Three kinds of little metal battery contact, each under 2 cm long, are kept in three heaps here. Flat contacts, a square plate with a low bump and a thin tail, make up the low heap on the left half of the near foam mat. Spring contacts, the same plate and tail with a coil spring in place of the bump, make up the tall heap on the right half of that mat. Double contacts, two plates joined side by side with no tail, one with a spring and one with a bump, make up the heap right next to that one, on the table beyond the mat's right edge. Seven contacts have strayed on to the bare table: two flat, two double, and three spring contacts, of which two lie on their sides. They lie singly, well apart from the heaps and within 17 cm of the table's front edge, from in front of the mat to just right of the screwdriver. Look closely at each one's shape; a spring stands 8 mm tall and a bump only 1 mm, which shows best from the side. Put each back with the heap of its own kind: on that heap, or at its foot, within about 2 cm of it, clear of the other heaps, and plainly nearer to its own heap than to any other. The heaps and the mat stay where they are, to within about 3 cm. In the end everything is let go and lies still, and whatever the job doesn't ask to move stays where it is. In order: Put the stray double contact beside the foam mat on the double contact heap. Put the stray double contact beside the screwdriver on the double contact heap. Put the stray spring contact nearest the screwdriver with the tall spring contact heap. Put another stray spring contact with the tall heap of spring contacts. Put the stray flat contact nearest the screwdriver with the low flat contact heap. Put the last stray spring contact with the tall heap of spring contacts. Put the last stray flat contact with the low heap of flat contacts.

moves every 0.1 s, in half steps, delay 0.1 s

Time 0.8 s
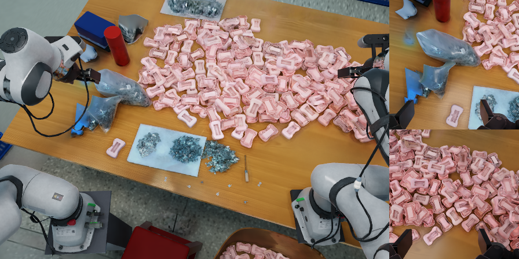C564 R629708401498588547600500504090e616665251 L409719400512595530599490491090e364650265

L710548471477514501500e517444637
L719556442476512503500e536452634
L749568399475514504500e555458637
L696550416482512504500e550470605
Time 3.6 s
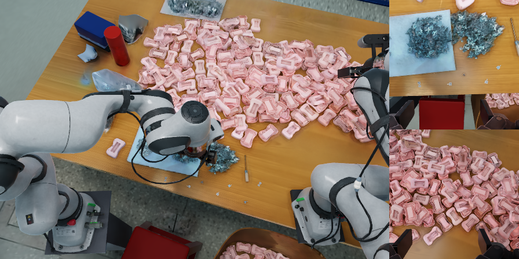C564 R629708401498588547600500504090e616665251 L497753340500600500595500469090e392638309

L496502500
L496502500
L496502500
L491508500499500502460
L487514500499498502460
L478526499500496500460
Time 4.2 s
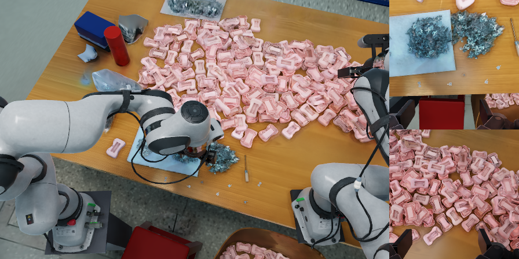C564 R629708401498588547600500504090e616665251 L497753340500600500595500469080e392638309

L471534498500494500460
L462550498501494498471
L455560498501494498481
L446570498501494498500
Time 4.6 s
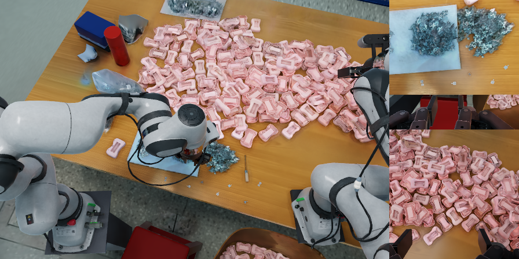C564 R629708401498588547600500504090e616665251 L493759340499600499596501471030e391638309

L441576500501492498500
L450566500502494496500
L449566502502494496500
L449568502502494496500
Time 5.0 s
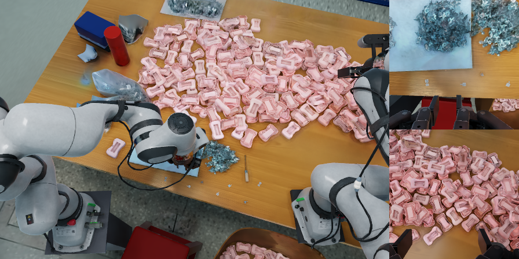C564 R629708401498588547600500504090e616665251 L485770339498600499597502475028e391638309

L455560503502494496500
L454566505502494496500
L454574505
L461570504
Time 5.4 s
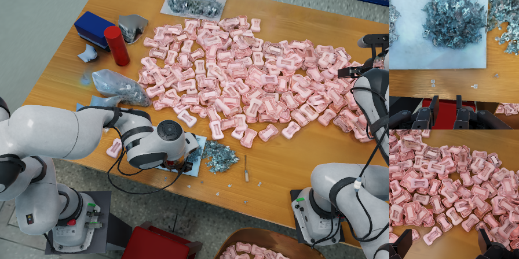C564 R629708401498588547600500504090e616665251 L478779338499600499597501478028e391638309

L461578504501494498500
L465584506
L477568505
L481568506500494500500
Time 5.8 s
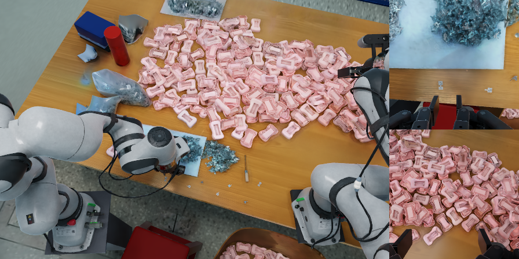C564 R629708401498588547600500504090e616665251 L471788338500600500598500480028e394639310

L485564506
L492554507
L492552507500496500500
L494548506
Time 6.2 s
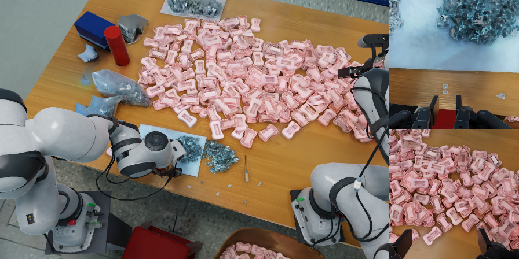C564 R629708401498588547600500504090e616665251 L468796338500600499598500483028e400640312

L496544507
L499540506
L501538507
L502534505
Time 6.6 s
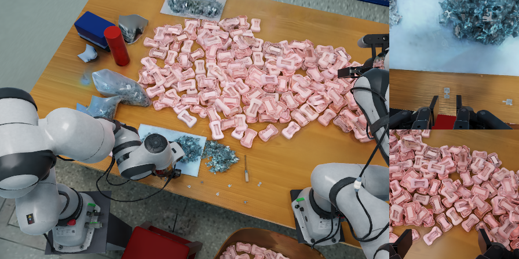C564 R629708401498588547600500504090e616665251 L467800338500600499599500485028e404641314

L502532505
L504530505
L504528505
L504526505
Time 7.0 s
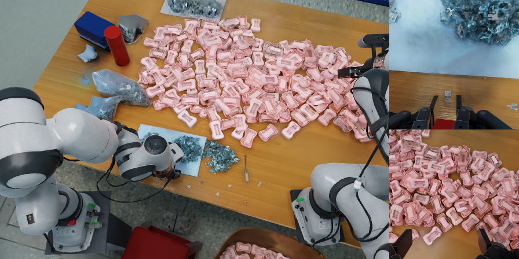C564 R629708401498588547600500504090e616665251 L467803338500600500599500485028e407642315

L507522504
L507518504
L507514504
L509512505
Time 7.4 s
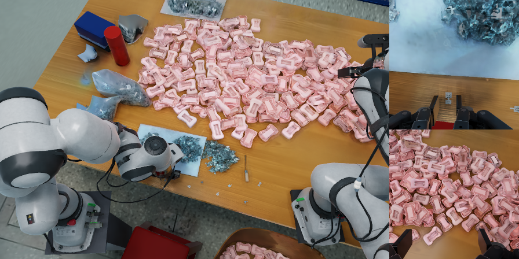C564 R629708401498588547600500504090e616665251 L466804338500600500599500486028e409643315

L509512505
L508512502
L506510501
L506508501
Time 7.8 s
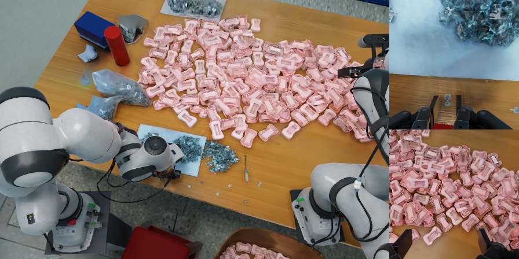C564 R629708401498588547600500504090e616665251 L467805339500600500599500484028e410643316

L504504500
hold
hold
L498496499
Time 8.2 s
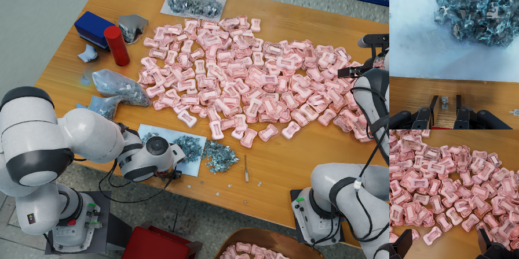C564 R629708401498588547600500504090e616665251 L468807339500600499599500483028e411644316

L498496499
L498496499
L498496499
L498496499
L498496499
L498496499
L498500499500498500472
L498502499500498500472
L498502499500500500474
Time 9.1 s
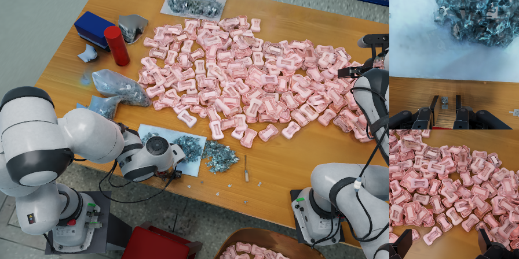C564 R629708401498588547600500504090e616665251 L468807339500600499599500484019e411644316

L498502499500500500489
L498502499502500501493
L498502499502500501493
L498502499502500501493
hold
L498496499
L498488499
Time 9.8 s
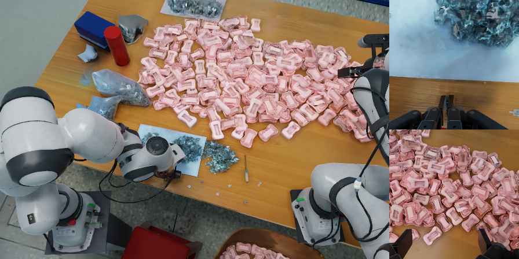C564 R629708401498588547600500504090e616665251 L468807339500600499599500484008e411644316

L504474502500504500493
L509460505500506500493
L528448511500510500493
L545440518501514503493
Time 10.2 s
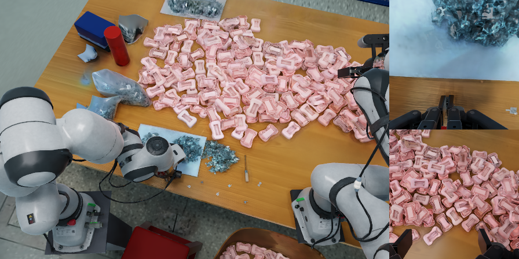C564 R629708401498588547600500504090e616665251 L469805339501600500599499483008e410644316

L566442525501514503493
L579450530501514503493
L572466528500512504493
L576478528500512504493
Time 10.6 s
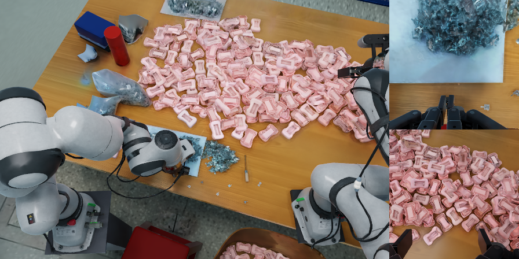C564 R629708401498588547600500504090e616665251 L478797341502600500598498478008e408643315

L580488528500512504493
L574498527499512506493
L580504528501512507493
L587508529501512507493
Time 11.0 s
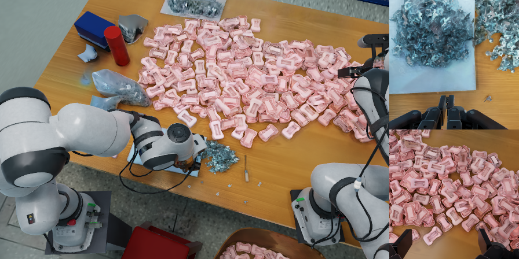C564 R629708401498588547600500504090e616665251 L489793345503600500597497474008e411644316

L579508527501512507493
L585510528499512506493
L588510530499512506493
L579510527499512506493
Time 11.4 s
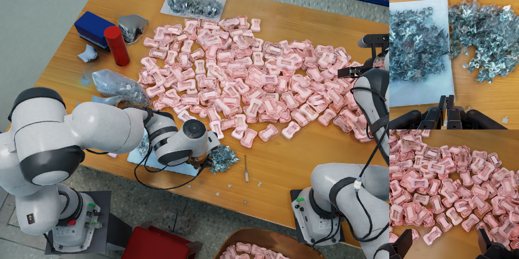C564 R629708401498588547600500504090e616665251 L501792348503600500595498470008e417647318

L585512528499512506493
L588514530499514506493
L568514526499510506493
L566518525499512506493
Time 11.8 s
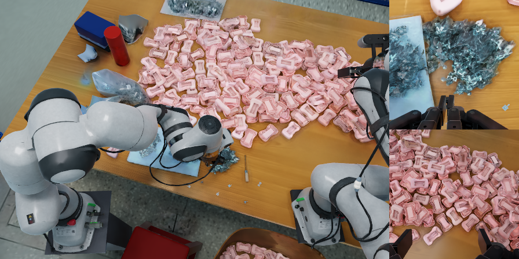C564 R629708401498588547600500504090e616665251 L512792351503600500594498466008e424652320

L560520524499512506493
L548518521499510506493
L546518520501510507493
L540520519501510507493
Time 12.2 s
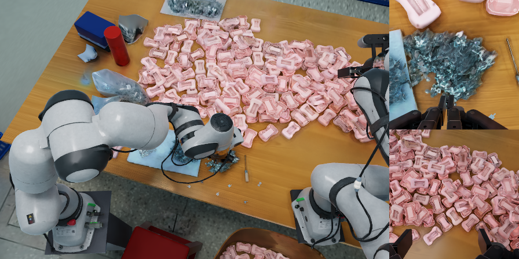C564 R629708401498588547600500504090e616665251 L521793353502600500593498463008e430656322

L535520519499512506493
L525516516499510506493
L519520515499508506493
L516520513500506504493
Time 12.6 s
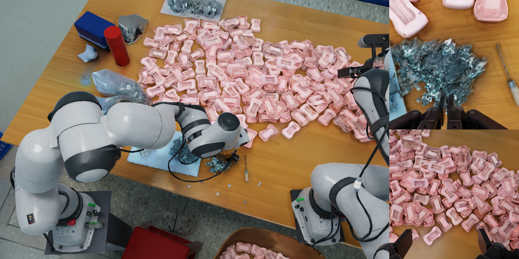C564 R629708401498588547600500504090e616665251 L525795355502600500591498460008e433659323

L514522512500506504493
L512522511500506504493
L509524512500506504493
L508526511500506504493
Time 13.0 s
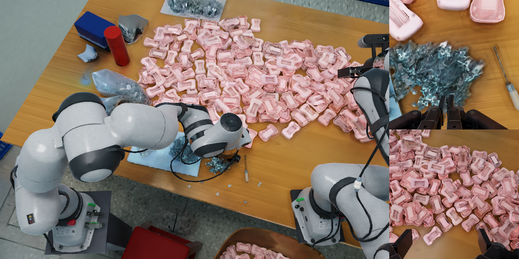C564 R629708401498588547600500504090e616665251 L527797355502600500591499459008e435661323

L505522512500504504493
L505518512
L505512512
L505510512
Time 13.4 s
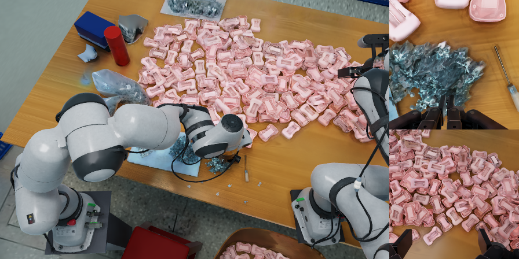C564 R629708401498588547600500504090e616665251 L527799355501600500591499458008e436662324

L503508511
L503508511
L502508508
L500506504
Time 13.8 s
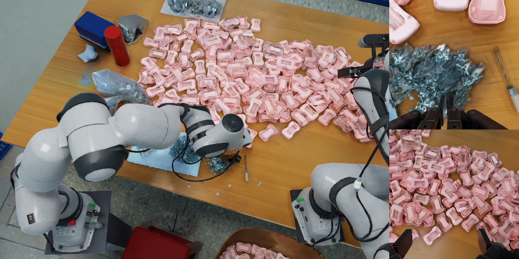C564 R629708401498588547600500504090e616665251 L528799356501600500591499458008e437663324

L499504502
hold
hold
L499498497
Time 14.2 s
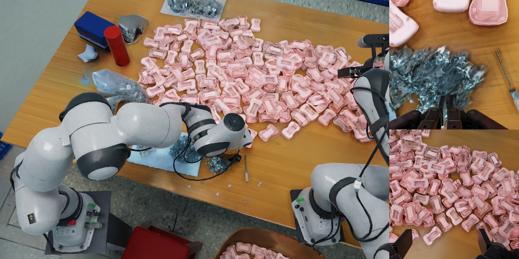C564 R629708401498588547600500504090e616665251 L528800357500600500590500457008e437664325

hold
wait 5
L498498499500500500514
L498498499500500500512
L498494499500500500512
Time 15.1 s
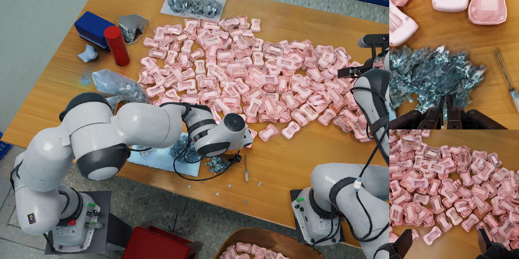C564 R629708401498588547600500504090e616665251 L528800356500600500590500457012e437664325

L498492499
L498486499
L498478499500502500500
L511468492500506500500
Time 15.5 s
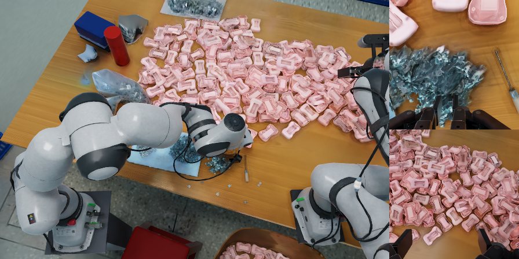C564 R629708401498588547600500504090e616665251 L528800356500600500590500457019e437664325

L521462486500508500500
L542462473500510500509
L560468462500512500509
L576478453500512500508
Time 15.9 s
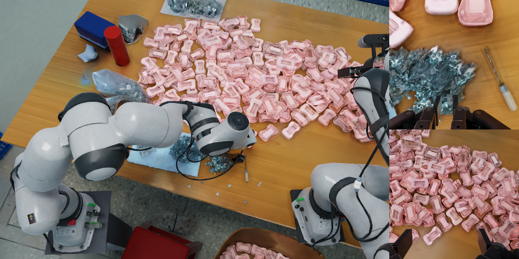C564 R629708401498588547600500504090e616665251 L531795355500600499589500454024e437663324

L587490449500512500500
L582504458500510500500
L587516461502508501500
L589524462502506501500
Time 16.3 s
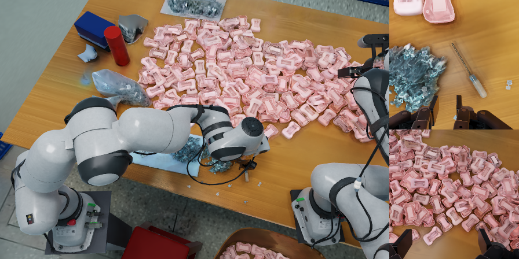C564 R629708401498588547600500504090e616665251 L541791347500600499585500448028e440666322

L585524465502504501500
L589528462500504500500
L590530460500504500500
L573526471
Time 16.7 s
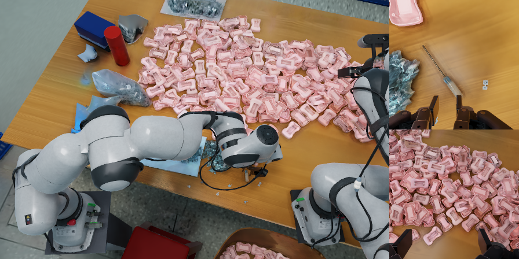C564 R629708401498588547600500504090e616665251 L552793341499600499582500443028e446674321

L567534473503504499500
L560538478503504499500
L549534481
L541538484500502500500
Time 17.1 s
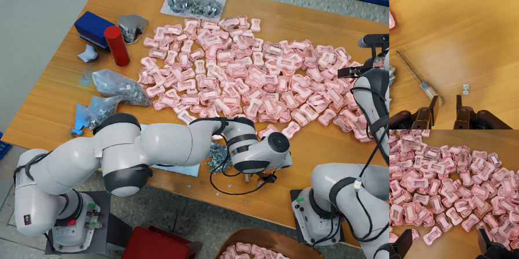C564 R629708401498588547600500504090e616665251 L560796337499600500580500440028e451681320

L534538489
L528538490500502500500
L522536494
L517532493
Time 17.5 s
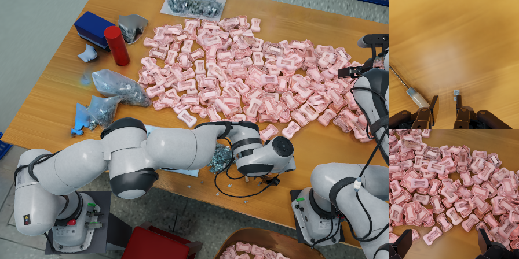C564 R629708401498588547600500504090e616665251 L564800335499600499579500439028e454687319

L515528494
L513526493
L512524495
L512522495
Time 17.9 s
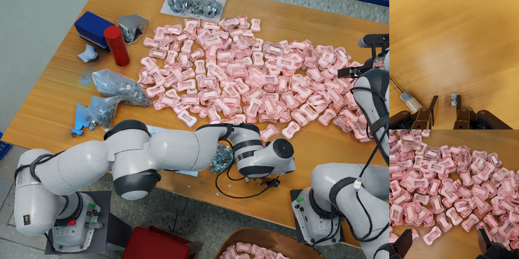C564 R629708401498588547600500504090e616665251 L564804335499600499579501439028e455690320

L512520495
L512516495
L512514495
L512512495
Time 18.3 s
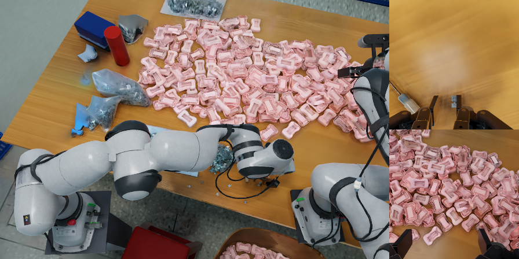C564 R629708401498588547600500504090e616665251 L564805335498600499579501439028e456691320

L512510495
L512510495
L512510495
L511508497
L507506499
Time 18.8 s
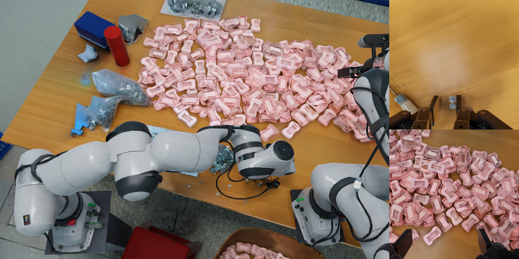C564 R629708401498588547600500504090e616665251 L565806334498600499579501438028e456692319

L506502501
hold
hold
hold
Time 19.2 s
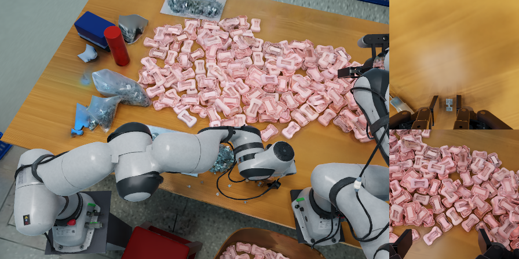C564 R629708401498588547600500504090e616665251 L566807334499600499579500438028e457693319

hold
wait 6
L497500501500498500472
L497502501500498500472
L497502501500498500474
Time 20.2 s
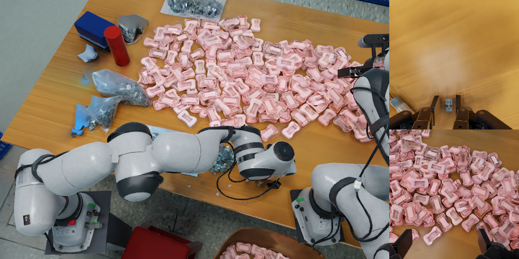C564 R629708401498588547600500504090e616665251 L566807334499600499579500439019e457693319

L497502501500500500489
L497502501500500500493
L497502501500500500493
L497502501500500500493
L497502501
L496496500
L496488500500502500493
L492472502500508500493
L488456505500514500493
L472440519500518500493
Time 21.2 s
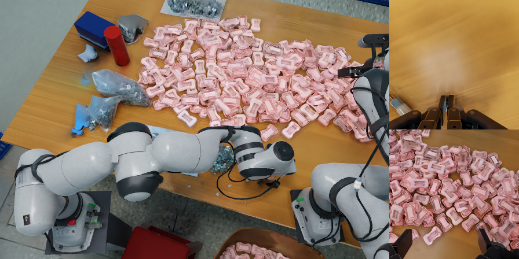C564 R629708401498588547600500504090e616665251 L566806335500600500579500439008e456692319

L457430529499522502493
L437432541499522502493
L423438549497522501493
L424450543497518501493
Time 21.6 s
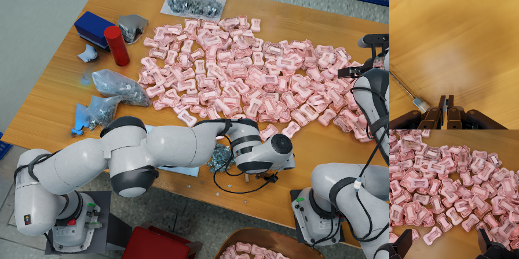C564 R629708401498588547600500504090e616665251 L562799340500600501574501433008e453686321

L418460542497518501493
L416468541497518501493
L424472534497518501493
L422476539497520501493
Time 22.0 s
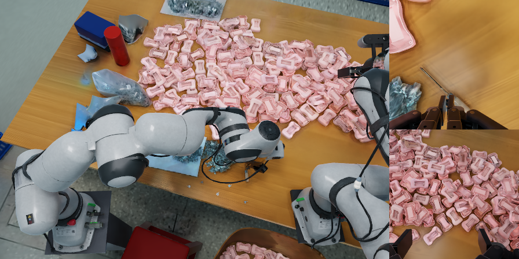C564 R629708401498588547600500504090e616665251 L552795349500600501570501428008e447676325

L421478544497522501493
L439482533497518501493
L442488532498518499493
L447492526498518499493
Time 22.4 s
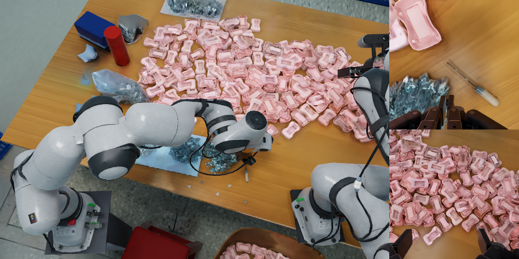C564 R629708401498588547600500504090e616665251 L542794357499600501565501424008e442670327

L458494518498518499493
L463500514498518499493
L471504511498518499493
L476506510498516499493
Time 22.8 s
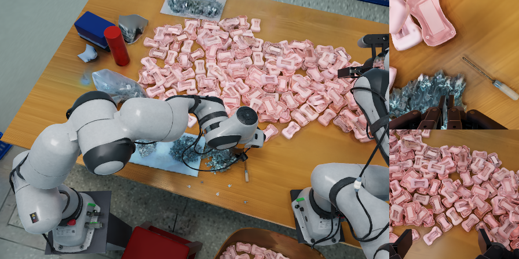C564 R629708401498588547600500504090e616665251 L536795361499600501560501420008e439668329

L484502505498514499493
L489502503498512499493
L496502500498510499493
L498504499498510499493
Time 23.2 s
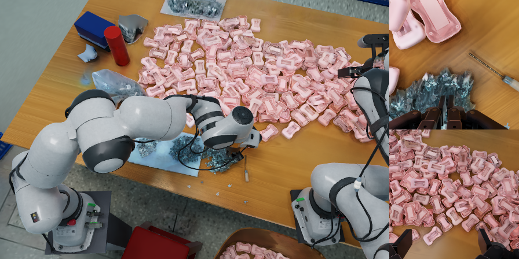C564 R629708401498588547600500504090e616665251 L534798362499600501556501417008e439667330

L498506499498510499493
L500510500497508496493
L503514499497508496493
L504512500496506498493
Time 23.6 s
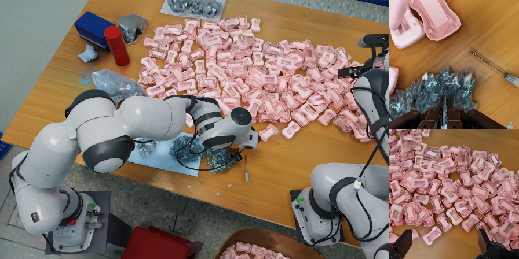C564 R629708401498588547600500504090e616665251 L533799362499600501555501416008e439667330

L505506498498506499493
L509502500498506499493
L509498500498506499493
L509498500498506499493
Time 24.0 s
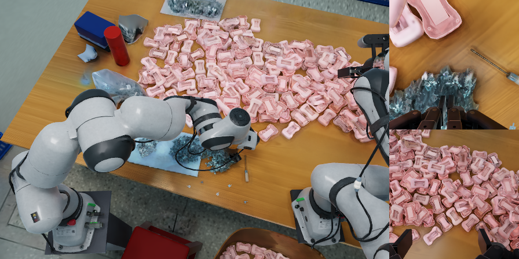C564 R629708401498588547600500504090e616665251 L532800362499600501554501416008e439668331

L509498500
L509498500
L508498502
L508498502
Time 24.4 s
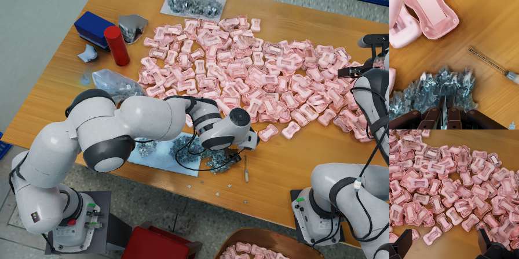C564 R629708401498588547600500504090e616665251 L532800362499600500552501415008e439668331

L505500503
L504502500
hold
hold
